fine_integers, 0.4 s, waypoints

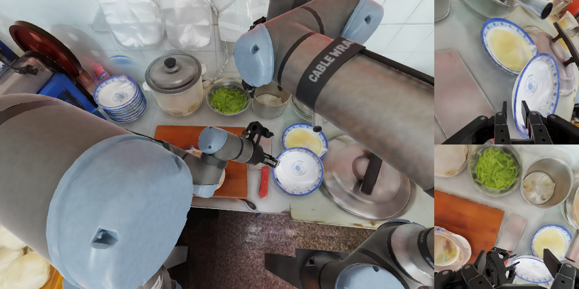R 490 -96 280, 0 0 -100, 34 -94 0, 88. L 360 -161 66, 12 -70 -70, -60 -62 51, 26. Camera 73 0 744, 45 7 -89, 8 -100 -4
49045,-9620,27985,-30952,-5343,-18,8758,35972,-16075,6559,22880,-7003,4574,2599

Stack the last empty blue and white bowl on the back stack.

49053,-9614,27981,-30955,-5330,-17,8759,35912,-16470,6270,22902,-7007,4553,24
